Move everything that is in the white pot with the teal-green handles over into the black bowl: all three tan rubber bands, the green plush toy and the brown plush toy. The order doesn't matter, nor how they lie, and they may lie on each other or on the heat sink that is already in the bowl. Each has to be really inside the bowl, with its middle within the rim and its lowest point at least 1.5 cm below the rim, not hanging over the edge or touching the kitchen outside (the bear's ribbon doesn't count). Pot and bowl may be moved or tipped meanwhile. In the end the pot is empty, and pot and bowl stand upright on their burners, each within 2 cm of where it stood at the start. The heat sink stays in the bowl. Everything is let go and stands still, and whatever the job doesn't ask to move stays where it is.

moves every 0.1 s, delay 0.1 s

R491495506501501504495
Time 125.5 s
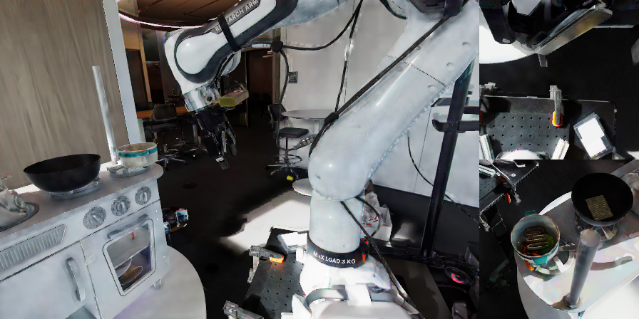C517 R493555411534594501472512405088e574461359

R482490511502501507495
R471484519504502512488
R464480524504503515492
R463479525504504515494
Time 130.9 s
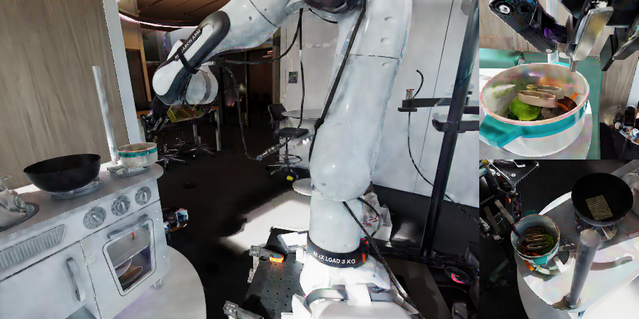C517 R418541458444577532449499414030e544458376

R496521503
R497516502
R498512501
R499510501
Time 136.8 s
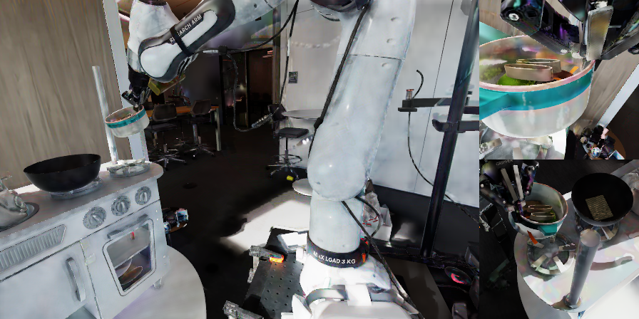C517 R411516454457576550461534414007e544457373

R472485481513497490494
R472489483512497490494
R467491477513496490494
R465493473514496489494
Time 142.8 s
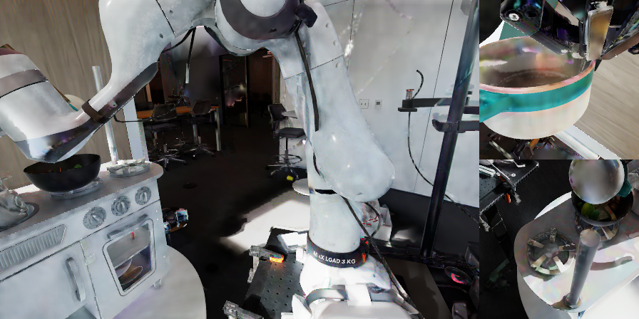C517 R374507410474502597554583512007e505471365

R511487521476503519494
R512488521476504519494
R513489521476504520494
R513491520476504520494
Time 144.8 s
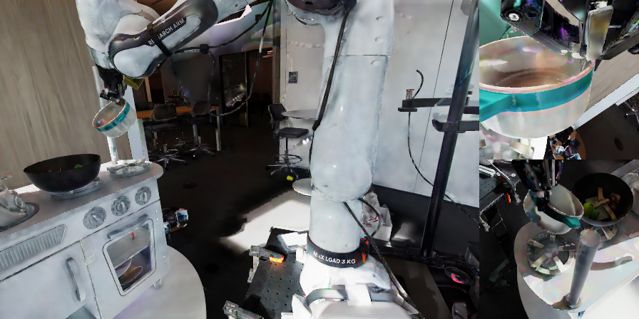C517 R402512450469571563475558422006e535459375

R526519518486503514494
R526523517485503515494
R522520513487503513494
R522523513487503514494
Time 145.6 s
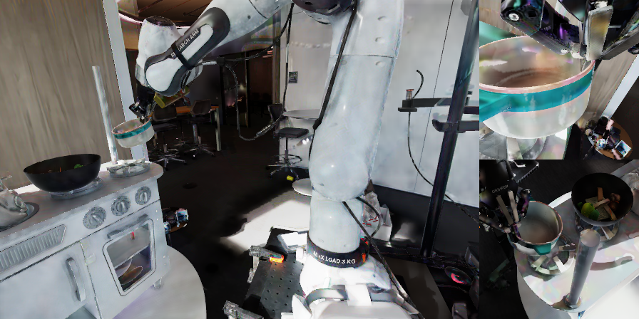C517 R413529462457578544456525413006e541458377

R508525496490502512494
R506525495492502511494
R502523495493502510494
R500522496494502509494
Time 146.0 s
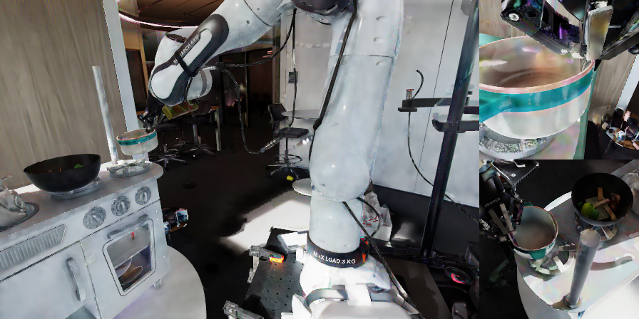C517 R416539461450579536452509413006e541458378

R499515498496501507494
R499512500498501505494
R499509501500501505494
R499507502500501505494
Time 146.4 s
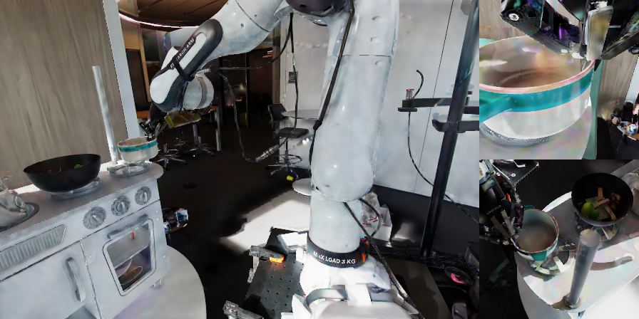C517 R416546460447579532450502413006e539458379

R499507502500501504494
R499504502501500504494
R499503503501500503494
R499503503502500503494
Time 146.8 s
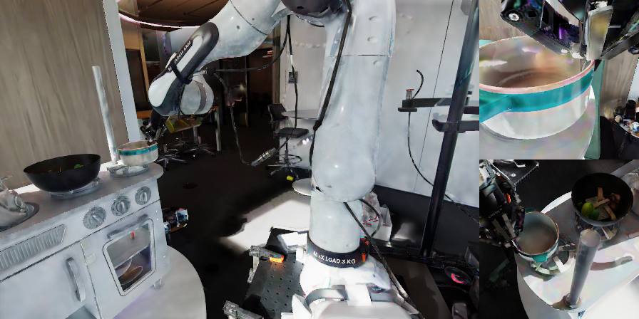C517 R416549459446579531450500414006e538459379

R499503503502501503494
R499502503502501503494
R499501503502501503494
R500500503502500503494
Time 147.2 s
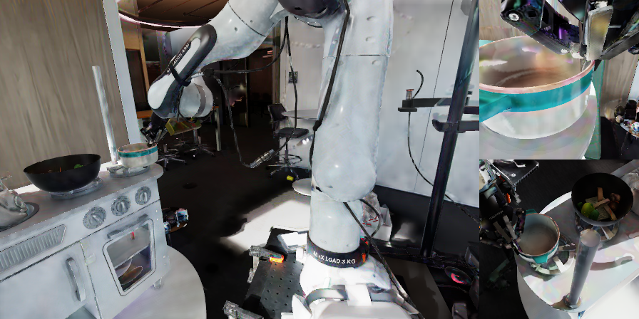C517 R416551459446578531450500414006e537459379

R500500503
R501500503
R501500503
R501500503
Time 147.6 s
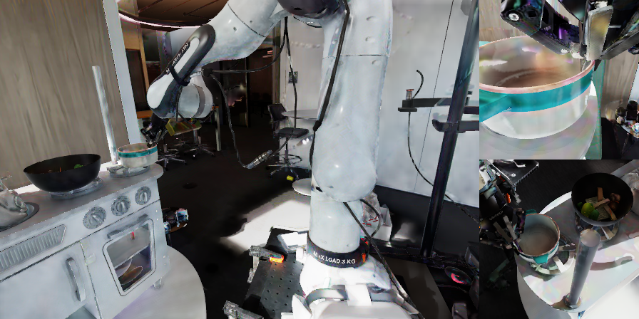C517 R416551459445578531450499413006e537459379

R501500502
R501500502
hold
R500500501500501500524
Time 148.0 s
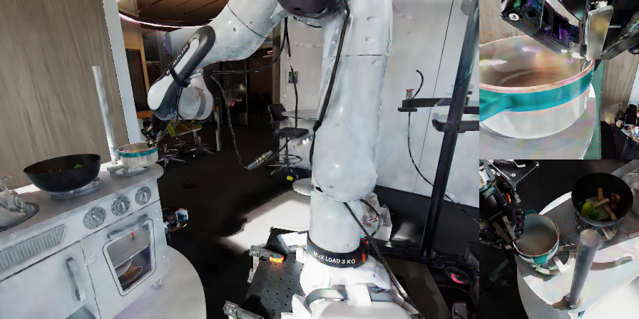C517 R416551460444576532450500414006e536459379

R500500501500500500524
R500500500500500500522
R499499500500500500512
R499498499
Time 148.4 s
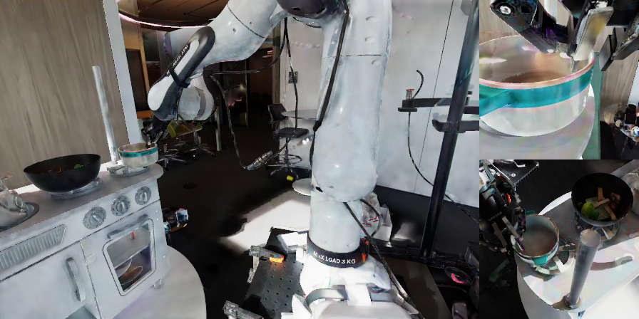C517 R416551460444576533450500414029e536459379

R499498499
R499498499
R499498499
R499498499
R499498499
R499498500
R499498500
R501491499
R503485498
R507471495
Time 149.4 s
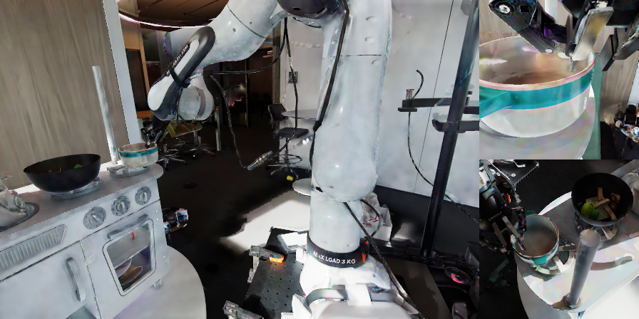C517 R416550460444576533450500414030e537459379

R513460493
R518451492498501498525
R522445491498501498525
R522450492498501498540
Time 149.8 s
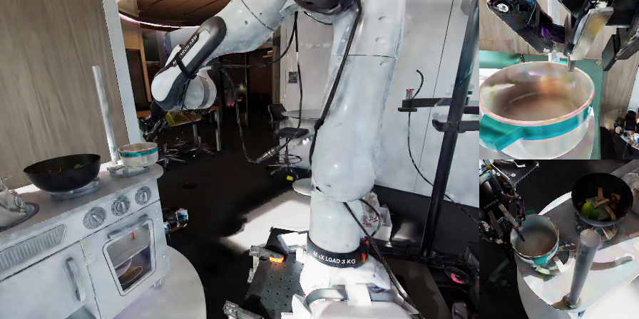C517 R417539458443575533450500414039e543458377

R520458492499500498536
R516473494499500497534
R513484496499501497525
R509494498499501497515
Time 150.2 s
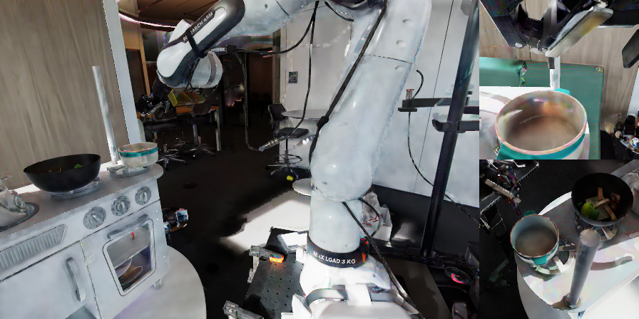C517 R421526456442575533450499413078e553457373

R507500500499501497505
R506502501499501496500
R506503501499501496500
R506502501499501497500
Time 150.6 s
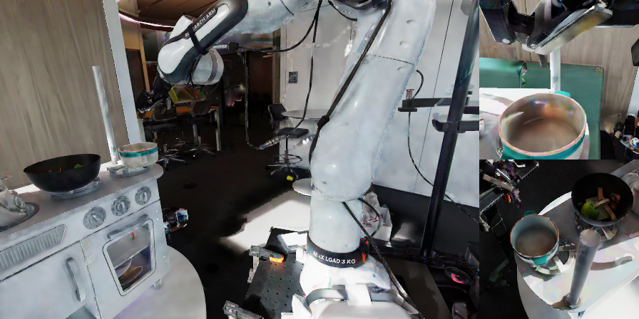C517 R421525456442575533450499413088e554457373

R505501501499501497500
R504500501
R503499501
hold
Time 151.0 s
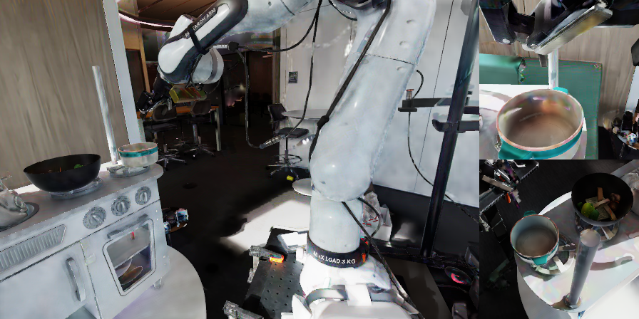C517 R422525456444576532449500414088e554457372

hold
hold
hold
hold
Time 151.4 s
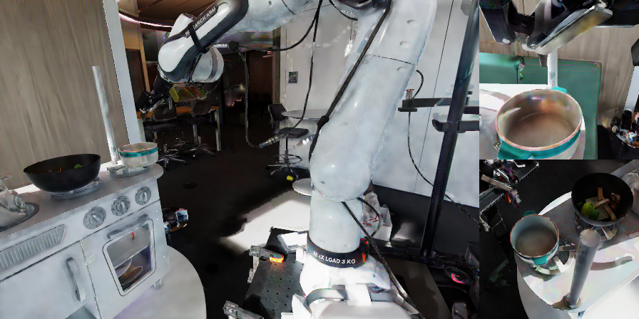C517 R423525456445577532449500414088e554457372

hold
hold
hold
hold
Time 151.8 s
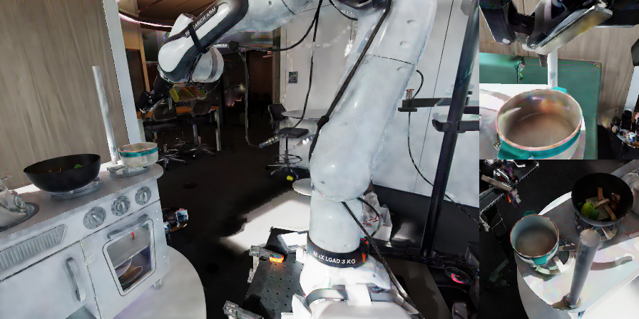C517 R423525456445577532449500414088e554457372

hold
hold
hold
hold
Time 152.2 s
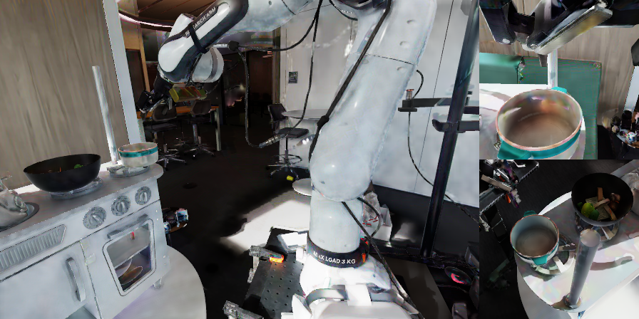C517 R423525456445577532449500414088e554457372

hold
hold
hold
hold
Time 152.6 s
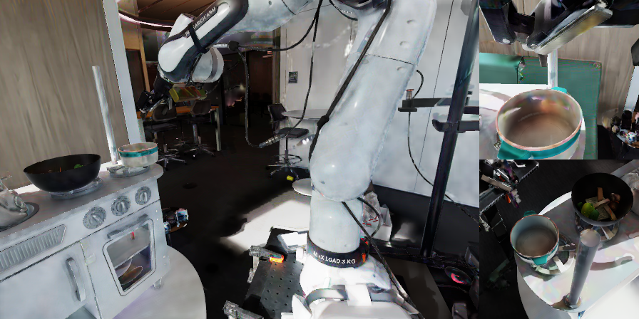C517 R423525456445577532449500414088e554457372

done
